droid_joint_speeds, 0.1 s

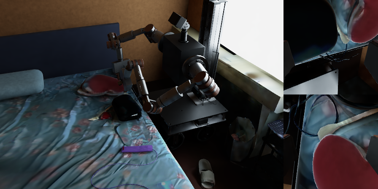R joints -35 49 48 -117 81 110 -27, 337 -267 188, -4 17 -99, 97 22 0, 72. L joints -140 -101 147 -97 -42 96 -91, 387 -61 232, 3 -48 -88, -1 -88 48, 72. Camera 821 1538 1290, -28 -78 -56, -94 34 0

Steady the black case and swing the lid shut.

done
